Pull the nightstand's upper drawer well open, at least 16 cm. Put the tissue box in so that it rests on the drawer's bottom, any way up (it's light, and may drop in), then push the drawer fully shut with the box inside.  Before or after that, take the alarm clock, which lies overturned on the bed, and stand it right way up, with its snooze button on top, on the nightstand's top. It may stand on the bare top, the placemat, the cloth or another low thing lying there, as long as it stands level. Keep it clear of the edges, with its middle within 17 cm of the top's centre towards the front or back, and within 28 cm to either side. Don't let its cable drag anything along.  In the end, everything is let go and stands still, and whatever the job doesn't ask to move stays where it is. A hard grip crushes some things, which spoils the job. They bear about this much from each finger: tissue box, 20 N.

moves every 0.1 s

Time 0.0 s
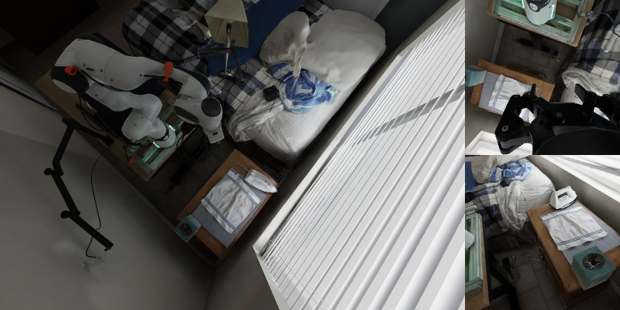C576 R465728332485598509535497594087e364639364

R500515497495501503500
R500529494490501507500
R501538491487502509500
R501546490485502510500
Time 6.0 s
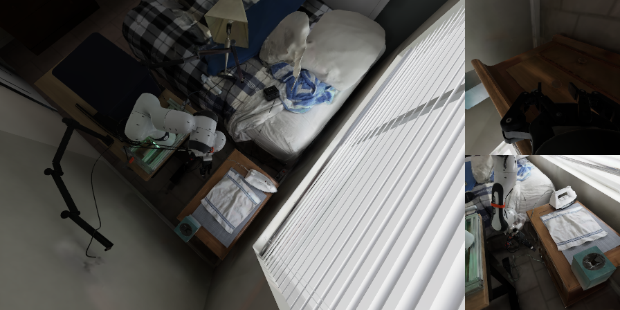C576 R444871293498562422544571556064e460713330

R504501496498498498500
R504500496
R504500496
R503501497
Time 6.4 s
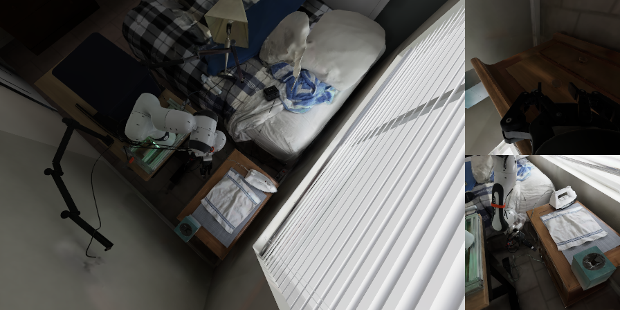C576 R445871293500562421544571555064e460714330

R502501499
hold
hold
hold
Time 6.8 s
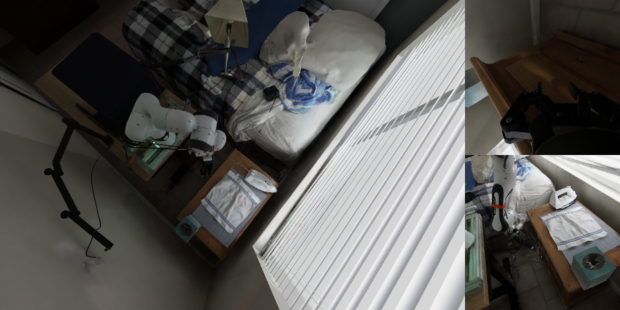C576 R446871293501561421544571555064e461715331

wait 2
R506509491501500499500
R513518482501498497500
R515525475501498497500
R512528475501499497500
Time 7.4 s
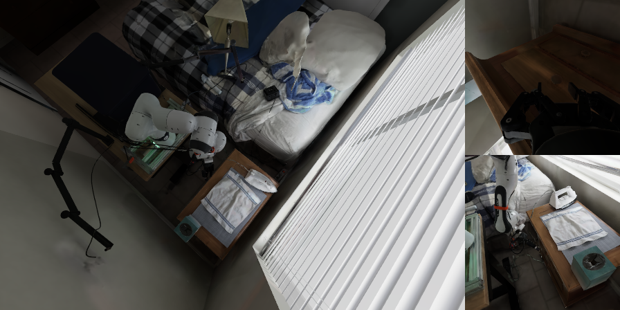C576 R450873288506560420544570556064e461717330

R508529479502501498500
R503523487503501499500
R502520490503502500500
R501517491503502500500
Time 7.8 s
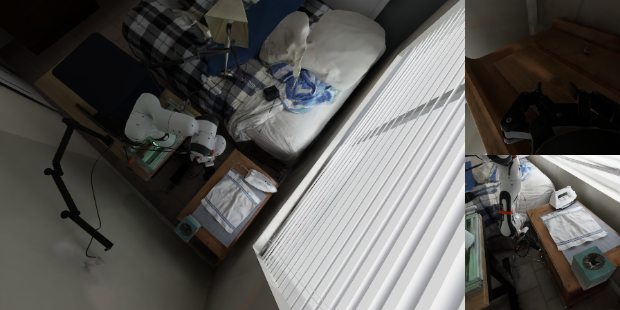C576 R452878283507559420545570556064e460722328

R501515491503502500500
R500514492504501500500
R499514492504502501500
R498513493504502501500
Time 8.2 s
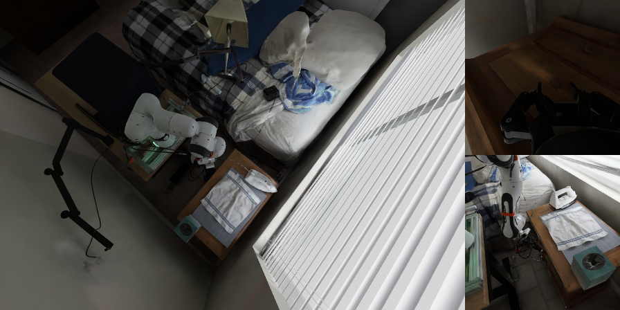C576 R453881280508559420545569556064e459725327

R498512493503502501500
R498512494503501501500
R498510496503501501500
R497509498503502501500
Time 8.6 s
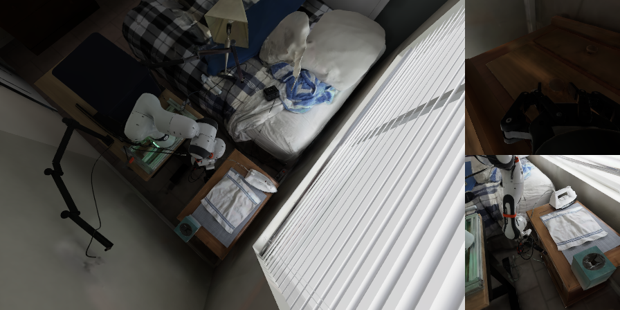C576 R453883278509559420545569556064e459727326

R497507500503502501500
R497506501503502501500
R497505501503502501500
R497505501503502501500
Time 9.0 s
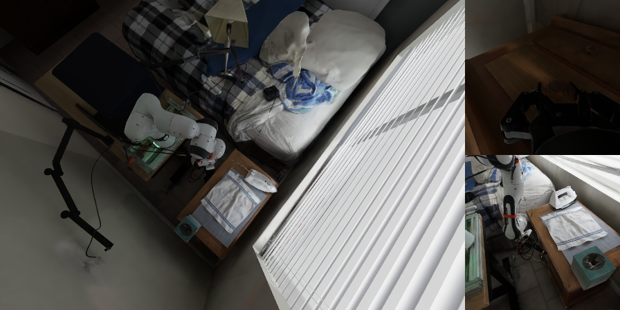C576 R453884278508560420546569556064e459727326

R497504501503502501500
R498503500
hold
hold
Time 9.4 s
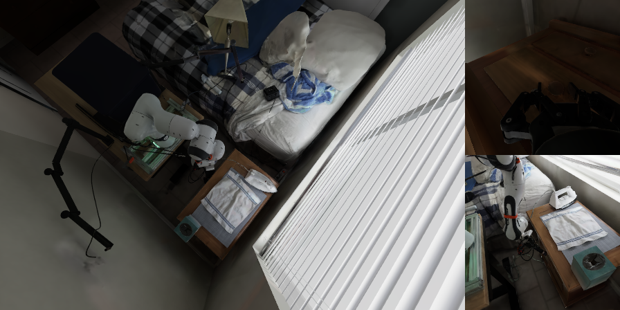C576 R452885277507561421547568557064e458727324

R501499502
R501499502
R501499502
R501499501
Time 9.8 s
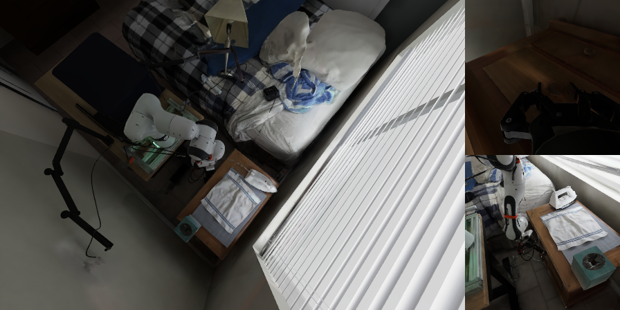C576 R453885278507562422546568557064e458727324

hold
hold
hold
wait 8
R500498500499500500460
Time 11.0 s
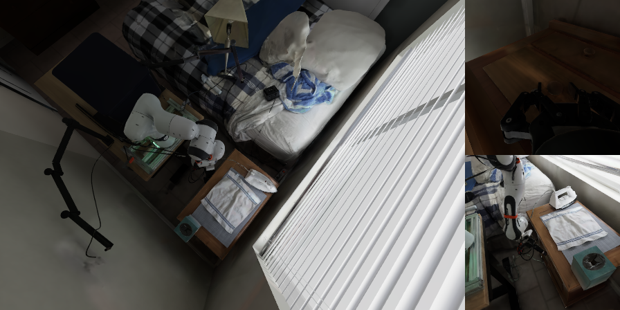C576 R453885278507562422546568557062e458727324

R500498500499500500460
R500498500499500500460
R500499500500500500460
R500499500500500500460
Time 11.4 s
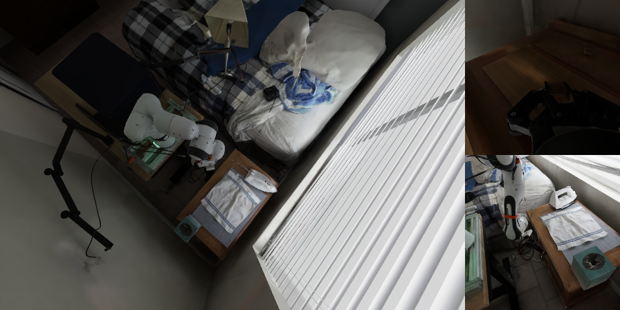C576 R453885278507562422546568557037e458727324

R499498500500500500463
R499498500500500500463
R499498500500500500463
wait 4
R490498507501502502490
R481499515502504504490
R469499524504507506490
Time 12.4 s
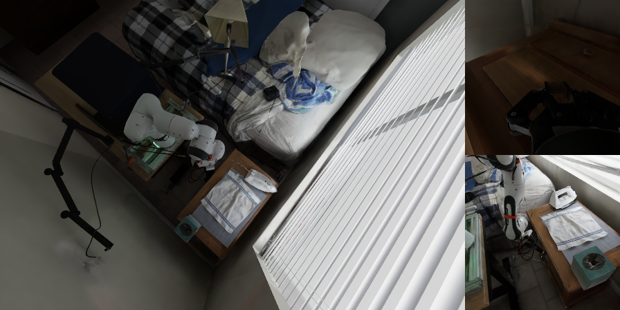C576 R452885279506562422546568557037e458727324

R458499533506510508490
R461499531506509508490
R457499533506509508490
R456499534507509508490
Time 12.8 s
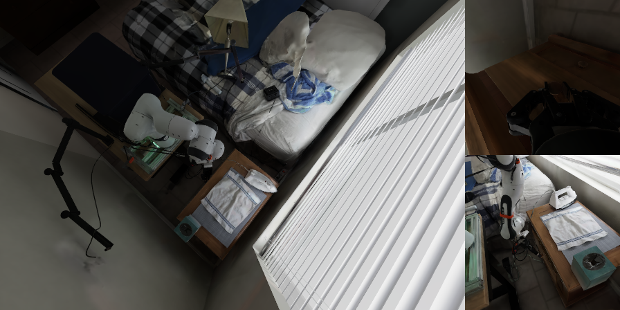C576 R443885286498565424546568557037e458726324

R462499529506508507490
R459499531506509507490
R456499533507509508490
R462499529506509507490
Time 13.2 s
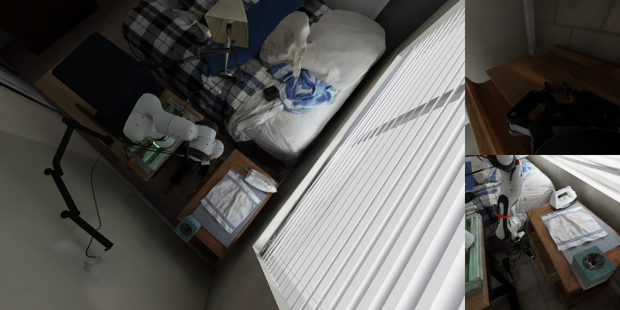C576 R435885293491567427545569557037e458726323

R459499530506509507490
R460499530506508506490
R461499529505508506490
R468499523504507505490
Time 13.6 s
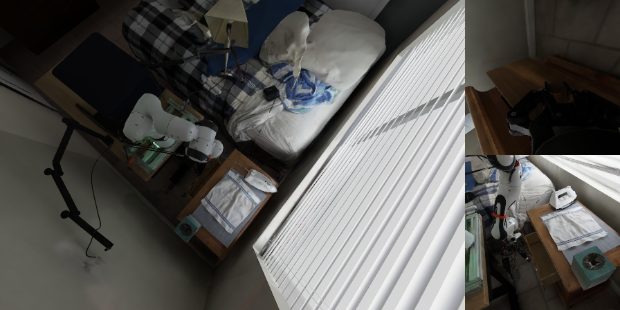C576 R427885299484569430545568557037e458726323

R470499521504506504490
R472499519503506504490
R473499519503505503490
R474499518502505503490
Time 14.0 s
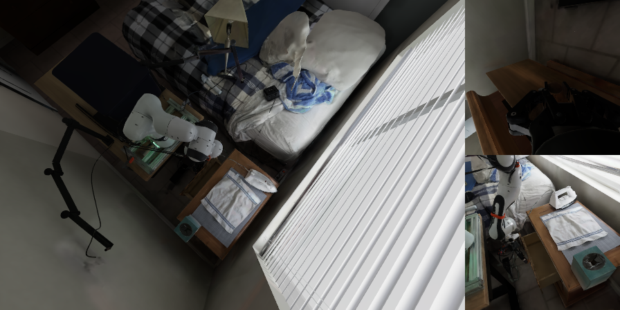C576 R424885302482570431545568558037e458726322

R475499517502505503490
R476499516502505503490
R476499516502505503490
R476499516502505502490
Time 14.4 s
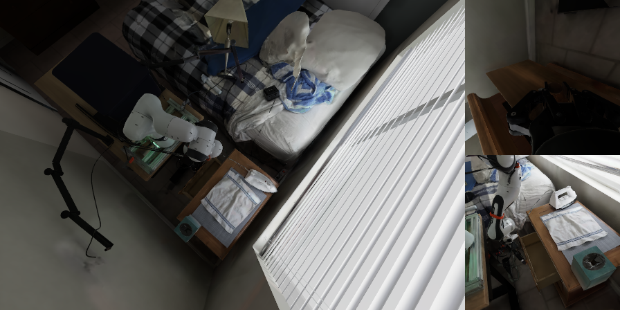C576 R421885305480571432544568558037e458726322

R477500515502505502490
R479500513501505502490
R481500511501505502490
R483500510501505501490
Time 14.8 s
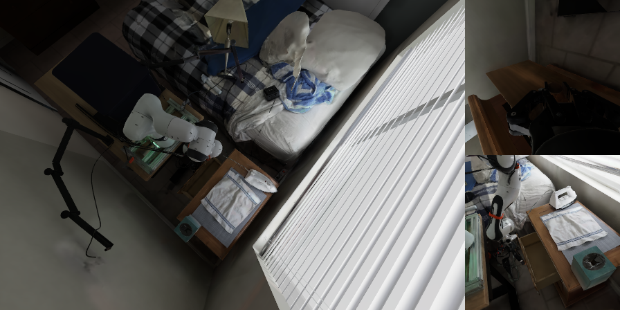C576 R419885306479571433544568559037e458726322

R484500509501505501490
R484500509501505501490
R484500509501505501490
R485500508500505501490
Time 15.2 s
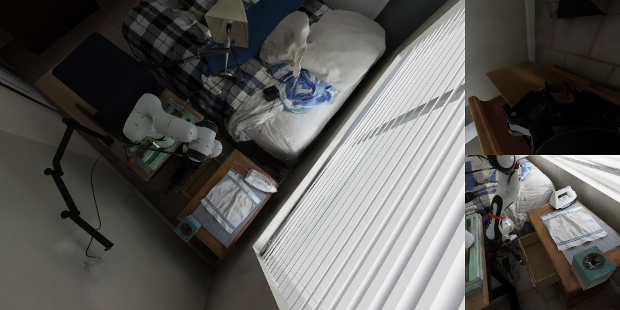C576 R418885307478571433544568559037e458726322

R488500506500504501490
R492500502
R497500499
R500500496
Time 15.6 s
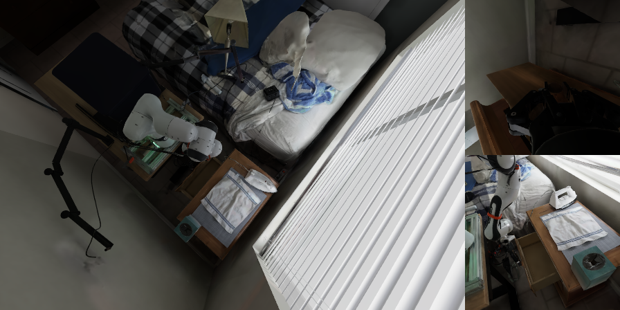C576 R415885309475572435545568558037e458727322

R502500495
R502500494
R502500494
R502500494
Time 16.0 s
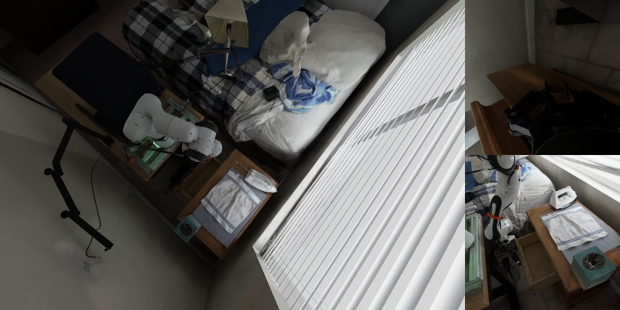C576 R415885310475572435545568558037e458727322

R502500494
R502500494499500499514
R502500494499499499510
R502500495499499500510
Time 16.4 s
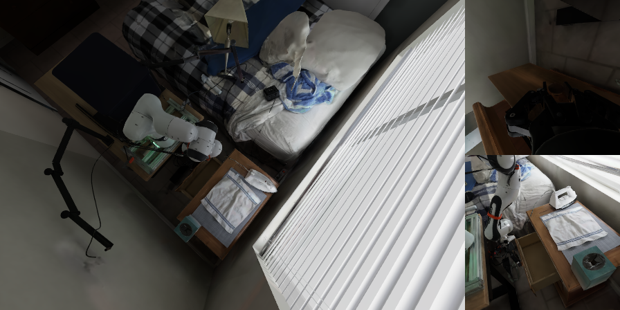C576 R414885309475571435547568556043e458727322

R504500497
R505501499
R505501499
R505501499
R505501499
R505501499
R505501499
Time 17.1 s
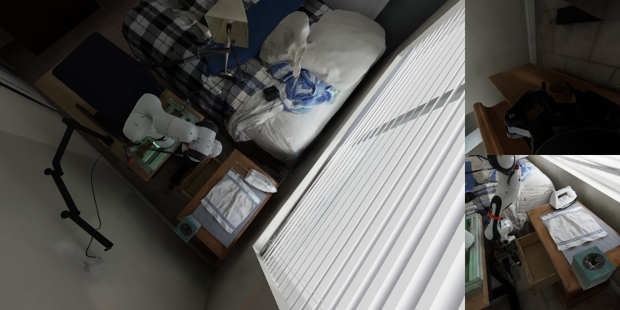C576 R414884308475571435547568556047e458727322

R505501499
R506484515504502504500
R506467530507507507500
R503444530513510511500
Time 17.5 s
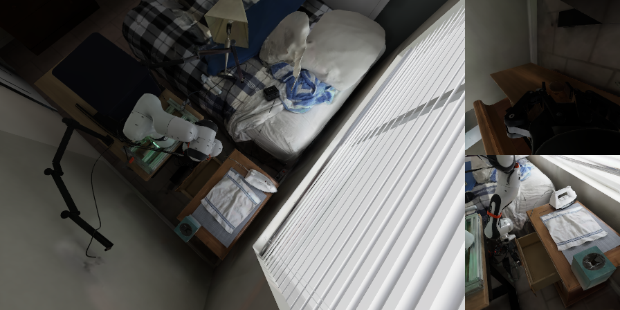C576 R415883309472571435544569557047e458726323

R498426526518511514500
R494416515522511514500
R490411505524511513500
R489411499524511510500
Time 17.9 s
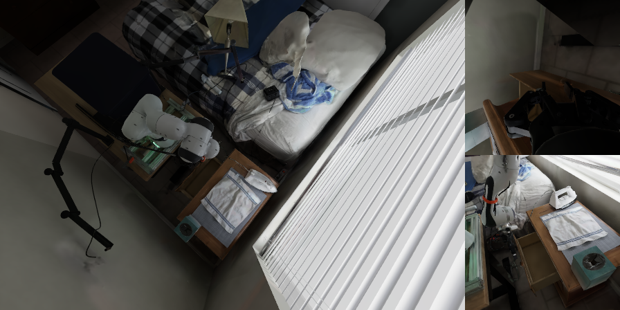C576 R414862312454574450538567563047e452701315

R490412495523510508500
R494415490520509504500
R498417485518508501500
R503423476514507497500
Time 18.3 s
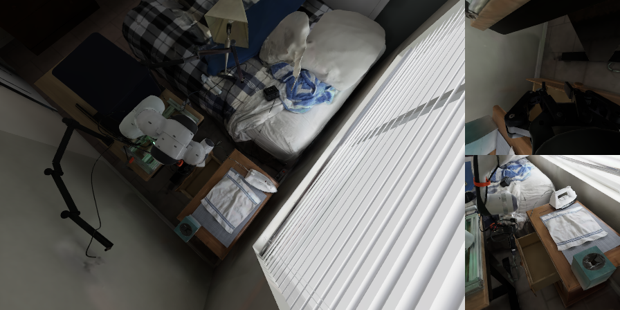C576 R411839305444576468540559571047e436675308

R507427469511506493500
R512435460508504490500
R515441454506503487500
R516453454504502487500
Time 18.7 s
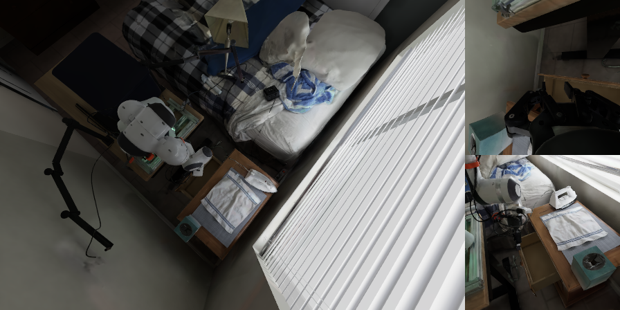C576 R414824293447581476546552572047e419658311

R516462457503501487500
R516470461502500488500
R513480475502500491500
R514483474501500491500
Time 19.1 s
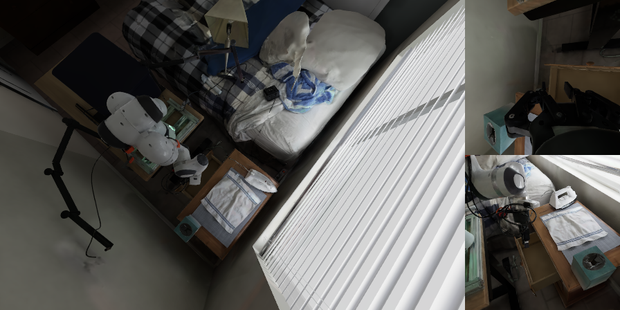C576 R417813279455586477552546572047e408650315

R517485470501500491500
R520484462501499490500
R517487467501499491500
R517487463501499491500
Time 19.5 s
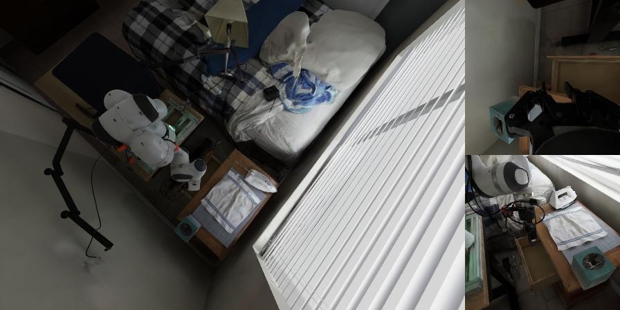C576 R421809270461589478554542573047e405648316

R518487461502500491500
R520485456502499490500
R517488464501499492500
R516488462501499492500
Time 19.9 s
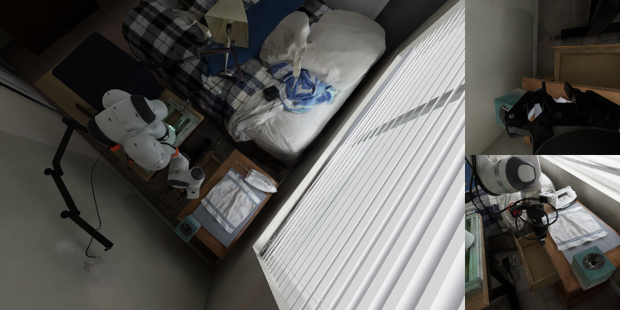C576 R424806260467592479557537573047e402648315

R517489461502499492500
R519488455502499491500
R516491463502499492500
R516492461502499492500
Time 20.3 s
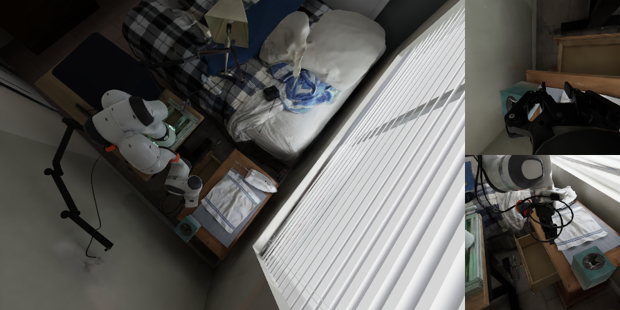C576 R426802251472594480559533574047e401648315

R517494459503499492500
R519494454503499492500
R518498461503499493500
R517500459503499493500
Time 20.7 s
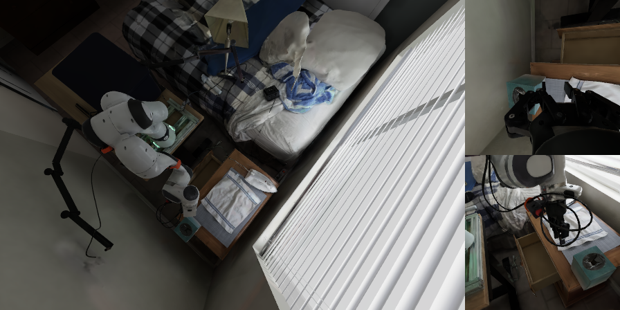C576 R429798239477596482561528574047e399648312

R516501457504500493500
R516500454504500492500
R513501460503500493500
R511502463503500494500
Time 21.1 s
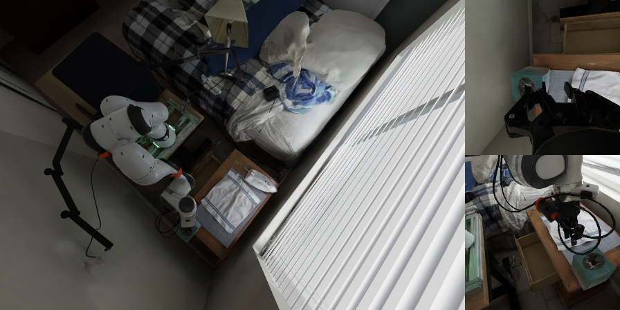C576 R431796228484597484563523575047e398651308

R510504468504500495500
R510504471504500496500
R509504473503500496500
R509504477503500496500
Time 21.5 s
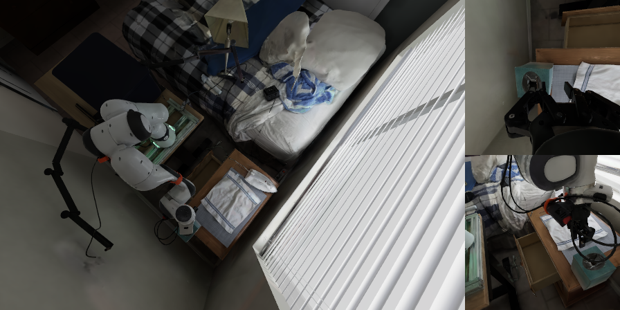C576 R431796221487598486563519575047e397653304

R508504480503500497500
R508504483503500497500
R508503484502500497500
R508503484502500497500
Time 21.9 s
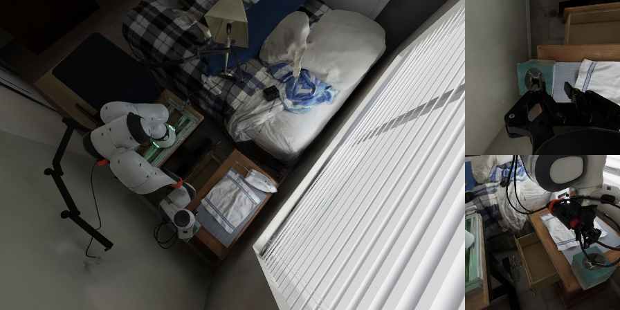C576 R432795218488599488564517575047e396654302

R507503484502501497500
R507503487502501497500
R507504490502500498500
R507504493
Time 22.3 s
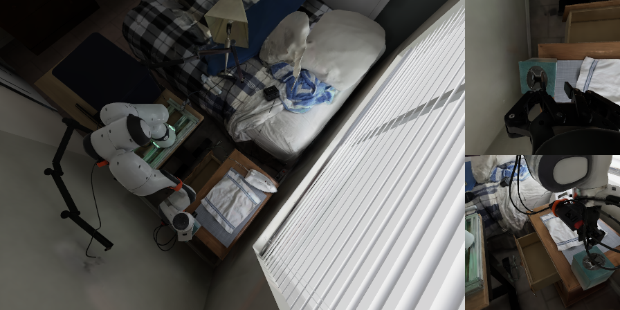C576 R432795215489599488564516575047e396655301

R507504494
R507503495
R507503494
R505503495
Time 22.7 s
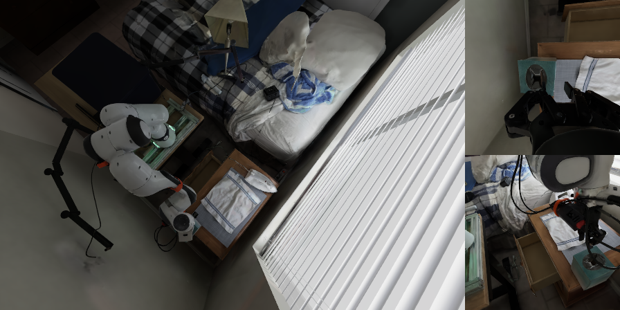C576 R433796215490599489564515575047e396656300

R503503496
R502502498
hold
hold
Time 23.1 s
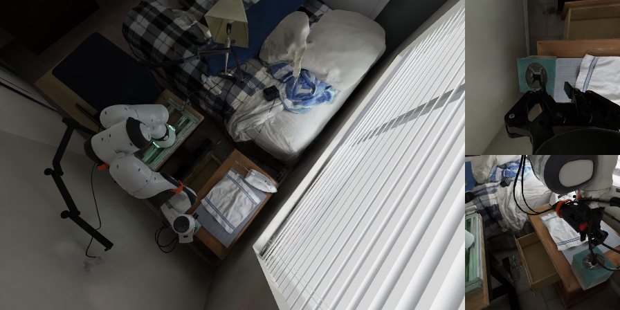C576 R434797214491599490564514575047e395657299

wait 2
R499499501
R499499501
R499499501
R499499501
R499499501
R499499501
R499499501
R499499501
R499499501
R499499501
R499499501
R499499501
R499499501
R495511498
R492523496500501500500
R491533495
R495539494
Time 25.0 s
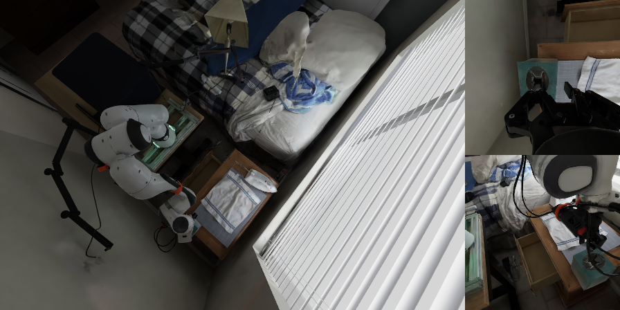C576 R431799214490599491565514575047e395658298

R499539492
R503530491
R504525488
R505521487497500499500
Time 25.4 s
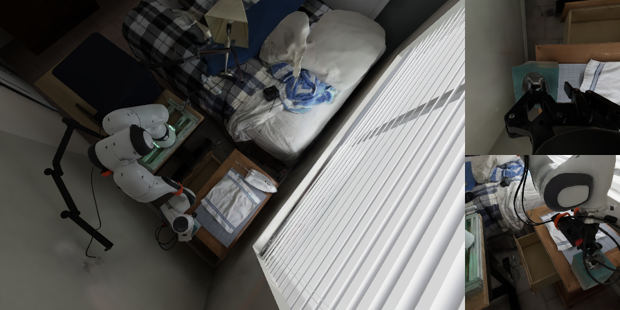C576 R430807215490599493565512575047e396662294

R505520487497500500500
R504520487497500500500
R504520488497500500500
R505520488497500499500
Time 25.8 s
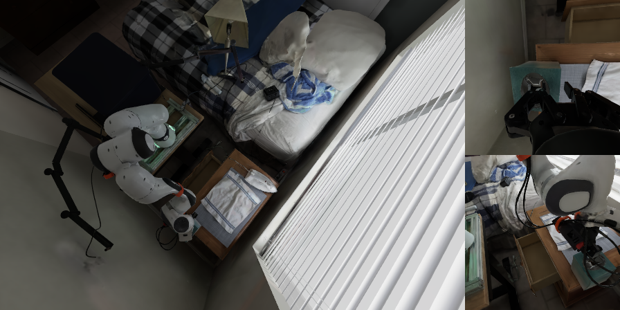C576 R429810214490599493565512575047e397664292

R504519488497501499500
R504518489497501499500
R504515489497501500500
R505512489496500500500
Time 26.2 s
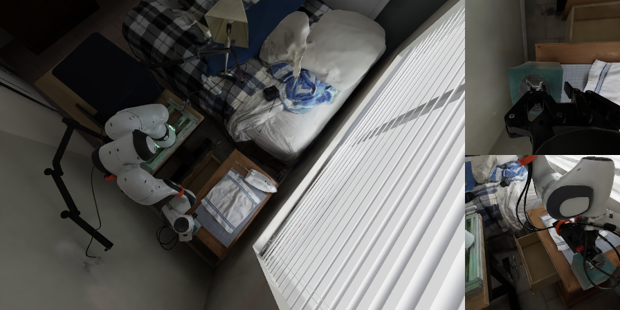C576 R429813214490599493565512575047e397666291

R506510490496500500500
R506509490497500499500
R505508491497501499500
R504508491497501499500
